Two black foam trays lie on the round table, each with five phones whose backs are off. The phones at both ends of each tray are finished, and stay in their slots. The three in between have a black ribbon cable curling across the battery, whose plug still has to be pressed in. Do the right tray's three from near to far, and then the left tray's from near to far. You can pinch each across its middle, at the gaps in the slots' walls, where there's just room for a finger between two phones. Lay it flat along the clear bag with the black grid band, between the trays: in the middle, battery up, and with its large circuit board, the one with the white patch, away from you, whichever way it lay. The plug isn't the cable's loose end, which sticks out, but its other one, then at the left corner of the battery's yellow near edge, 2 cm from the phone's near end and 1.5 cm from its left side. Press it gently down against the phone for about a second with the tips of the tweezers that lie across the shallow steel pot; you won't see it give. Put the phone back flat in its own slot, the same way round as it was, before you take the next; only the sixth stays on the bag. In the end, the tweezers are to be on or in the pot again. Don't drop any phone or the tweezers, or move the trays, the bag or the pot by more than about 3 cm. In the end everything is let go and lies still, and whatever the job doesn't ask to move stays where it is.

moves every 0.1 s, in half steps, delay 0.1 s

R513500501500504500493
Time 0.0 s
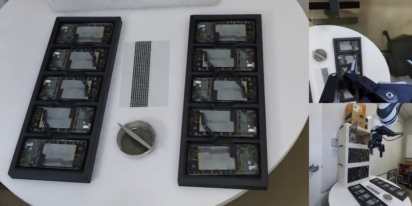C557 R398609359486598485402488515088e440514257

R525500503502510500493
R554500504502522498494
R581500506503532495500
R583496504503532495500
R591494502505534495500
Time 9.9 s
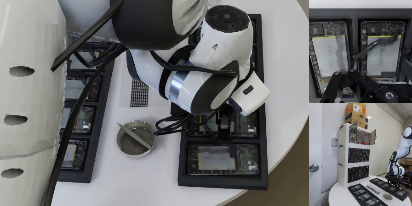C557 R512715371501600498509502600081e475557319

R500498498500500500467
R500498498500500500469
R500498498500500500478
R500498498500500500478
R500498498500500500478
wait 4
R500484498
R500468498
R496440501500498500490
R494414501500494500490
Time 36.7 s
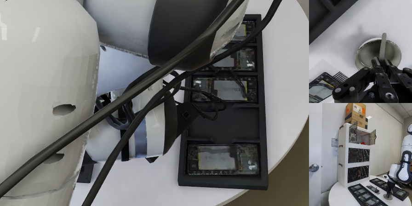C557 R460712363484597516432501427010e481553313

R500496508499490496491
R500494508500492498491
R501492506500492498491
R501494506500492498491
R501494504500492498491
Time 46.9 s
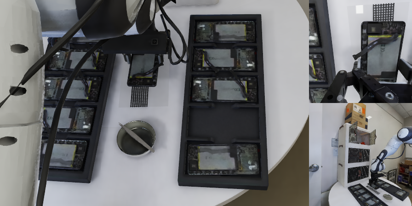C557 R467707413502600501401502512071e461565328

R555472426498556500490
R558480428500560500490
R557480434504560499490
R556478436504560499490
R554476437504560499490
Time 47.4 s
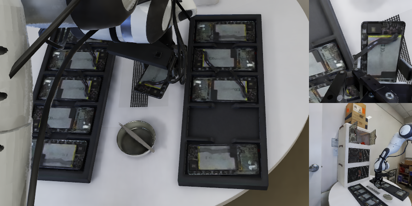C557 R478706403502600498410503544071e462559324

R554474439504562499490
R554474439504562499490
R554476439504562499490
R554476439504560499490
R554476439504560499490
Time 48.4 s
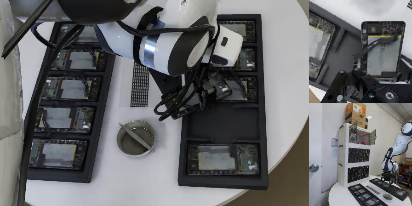C557 R499706384501600497463504593071e465552320

R552478441504560499490
R549486444504558499490
R544492447504552499490
R530492461504538499490
R520502471504528499490
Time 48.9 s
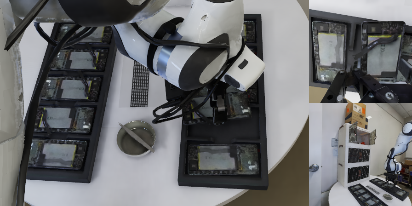C557 R508706375501600496496504600071e467551319

R514508480504522499490
R513512485504518499490
R511516487504516499490
R510518492504512499490
R507518494504508499490
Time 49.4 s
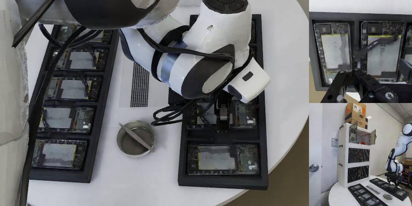C557 R511708371500600496507504600071e468552319

R506518499504506499490
R505514503506506499490
R505512505506506501490
R504510507506506501490
R506506509504504501490
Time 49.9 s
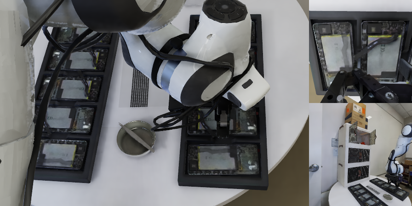C557 R511711370501600496508504600071e469554320

R506504509504504501490
R507502511504504501490
R506500509504504501490
R506500509504504501490
R506500509504504501490
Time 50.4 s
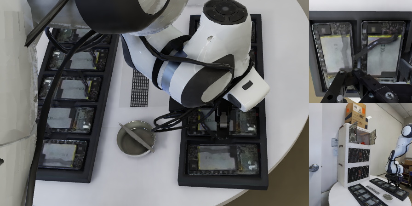C557 R511712370501600496509504600071e469555320

R506500507
R505500505
hold
hold
hold
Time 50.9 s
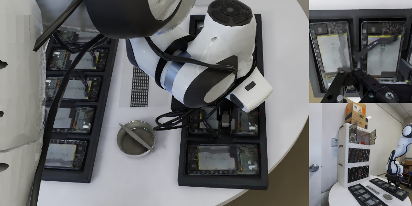C557 R512712371500600498511502599071e471555319

hold
hold
hold
hold
R503504503
R503508505
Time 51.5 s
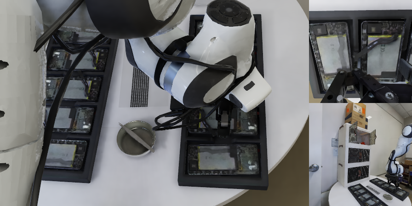C557 R512712371500600498510502599071e471555319

R504508507
R503512503
R500514502
R500512500
R500508498
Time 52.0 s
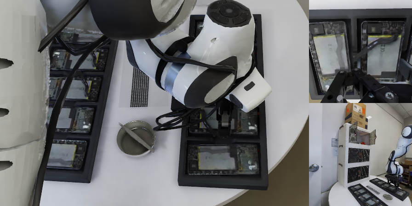C557 R512713371500600498510502599071e471556320

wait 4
R498504500
R498508500
R498508498
R500506498
R500504498500500500514
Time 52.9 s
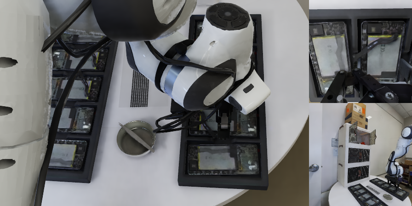C557 R512715371500600498510502599071e472557321

R500502500500500500511
R500502500500500500511
hold
hold
hold
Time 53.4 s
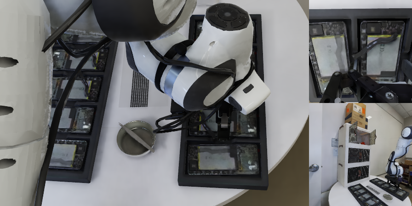C557 R512715371500600498510502599082e472557321

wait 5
R500488500
R500476500
R501458504502498500500
R499442506
R501444524500488500500
R500452537498480500500
R500466553496470501500
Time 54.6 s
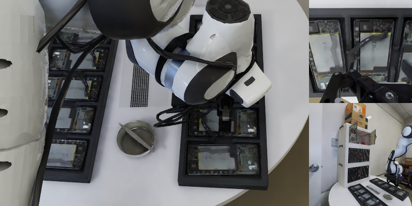C557 R513711375501600500509500600082e471556320

R501478561494466501500
R503486561494466501500
R505496540494476501500
R507502533494478499500
R508506527494480499500
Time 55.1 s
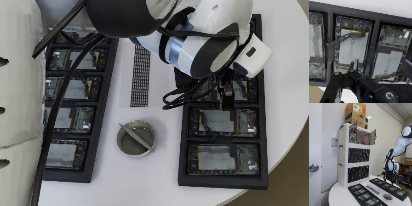C557 R512707386501600501493499600082e470556320

R506504527494480499500
R506504525494482499500
R504502518494486499500
R503502514494486499500
R503502512494486499500
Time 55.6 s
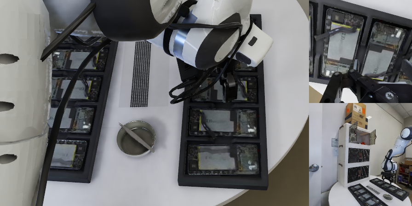C557 R513707392501600501485499599082e471559322

R502500510494488499500
R501500504494464499500
R500500500494442499500
R499500496494406499500
R499500494494380501500
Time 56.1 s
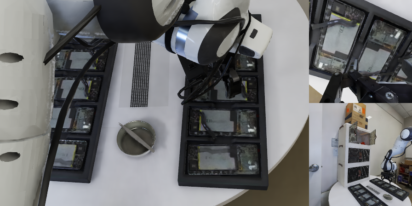C557 R513708394503600501467500594082e472560322

R503498493495364503500
R506498490495358503500
R507496492494354501500
R503496493494352501500
R499498494494352501500
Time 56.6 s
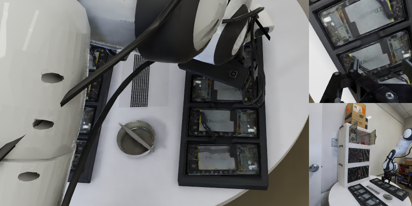C557 R513708393503600502407502538082e479561319

R499498496494352501500
R499500496496352501500
R501500496496352501500
R503500495496350501500
R503500495496350499500
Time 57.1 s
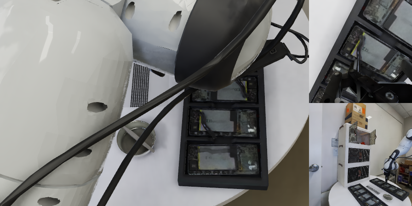C557 R512707392501600503414502448082e487561314

R503500495496364499500
R501502496496376499500
R501508496496404499500
R501514496496426499500
R501512496496454499500
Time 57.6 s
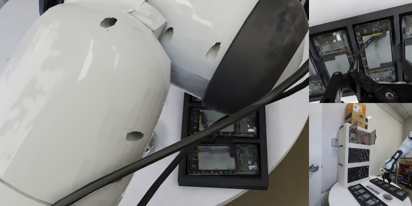C557 R513708392500600503474503404082e493563311

R499510496496472501500
R500504498496484501500
R502500498496490499500
R502500498496492499500
R501500496496494499500
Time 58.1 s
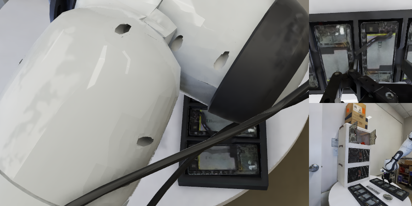C557 R513709392499600503487503401082e494565311

R501500496496496499500
hold
hold
hold
hold
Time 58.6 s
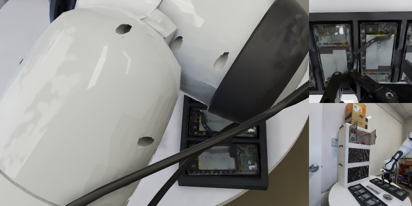C557 R514709391499600501489501401082e494565311

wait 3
R498508502
R499516504
R499522504
R499522506
R499522504
R499522504
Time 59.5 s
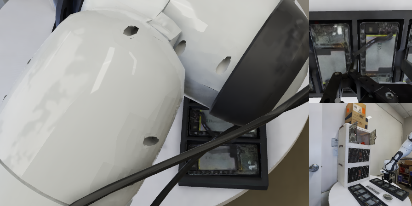C557 R513711391499600501489501401082e495567311

R499522504
R501520504
R501514506
R501508506
R504504507
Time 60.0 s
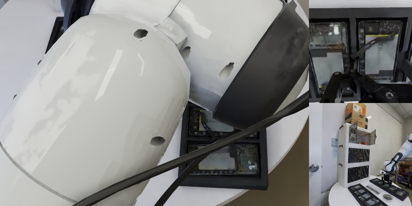C557 R513715391498600500489500401082e495569312

R504502507
R503502505
R501502506
R501502506
R501502504
hold
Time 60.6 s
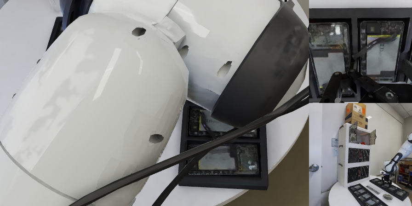C557 R513715391499600501490501401082e495569312

hold
hold
hold
hold
hold
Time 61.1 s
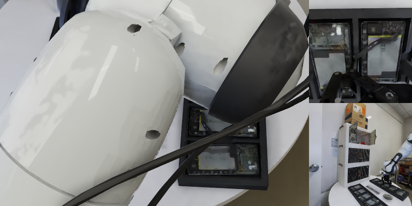C557 R513715392500600501489501401082e494569313

hold
R500498498500498502467
R500498498500498502467
R500498498500498502469
R499500496500498502478
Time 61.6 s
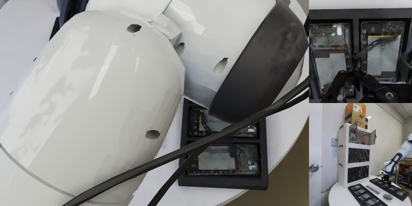C557 R513715392500600502489502401071e494569313

R499500496500498502478
R499500496500498502478
hold
hold
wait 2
R496486499
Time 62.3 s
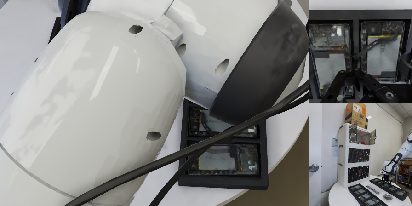C557 R514715392499600502490502400071e495569313

R496472499
R494446501500502500490
R492420502500504498490
R482416502498514498490
R472422502496524499490
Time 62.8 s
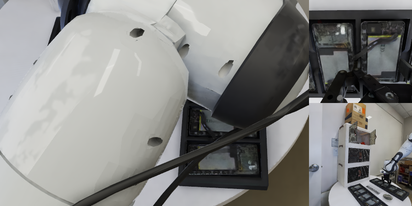C557 R513711393499600504490503401071e495567312

R456444504494538499490
R444464506494548499490
R437478512494554499490
R436484514493558497490
R440486517493558495490
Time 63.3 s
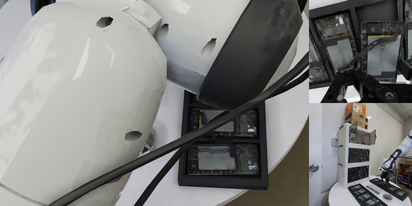C557 R505704396497600504467503406071e491562312

R445484518495560495490
R447482520497560495490
R450480523497560495490
R450480523496560493490
R450482525498558492490
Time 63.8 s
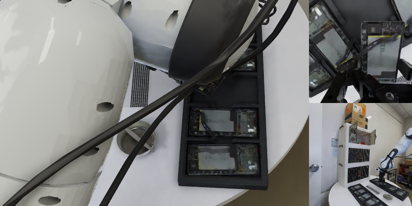C557 R493705400497600502437500423071e484561317

R449482528499558494490
R449482530499560494490
R449482530499560494490
R452482531499560494490
R450482534501560494490
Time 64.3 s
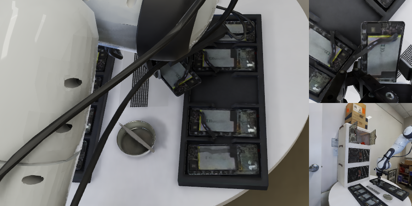C557 R482705404498600501414499449071e476560321

R451484538501560494490
R451484538501560494490
R451484538499558494490
R453494537499554494490
R457504536499552494490
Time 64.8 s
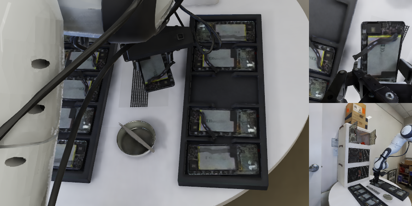C557 R471704408499600501402499481071e468561324

R468524532499542494490
R477538528499532496490
R487542525501522496490
R497542525501516496490
R501538524501510496490
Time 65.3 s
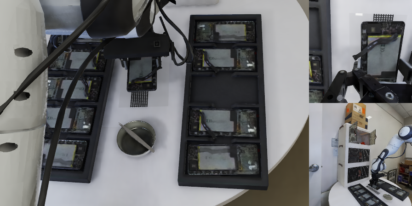C557 R465709410500600500400500501071e462563327

R501530524501508496490
R501522524501506496490
R499520525501506496490
R499518523501506496490
R499518523501506496490
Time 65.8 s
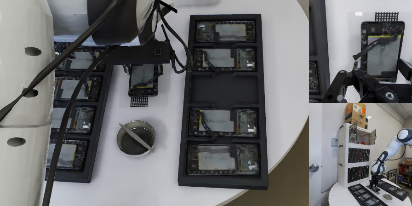C557 R466714410500600499400500503071e462568328

R499516523503504495490
R499514523503504495490
R498510521501504496490
R500504520501504496490
R500502520501504496490
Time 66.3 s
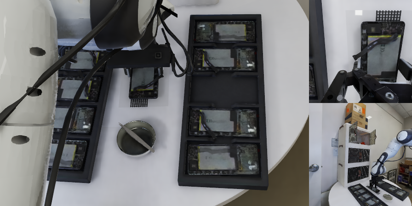C557 R465717410500600500400500504071e462570329

R500500520501504496490
R500500518501504496490
R498500517
R496500511
R499502504
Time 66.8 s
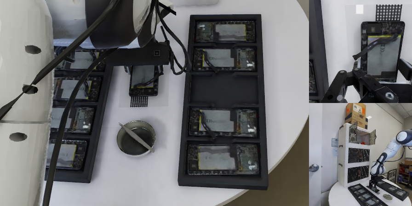C557 R465717413501600501400501505071e461571330

hold
R505500495
R505500495
R501498496
R499498496
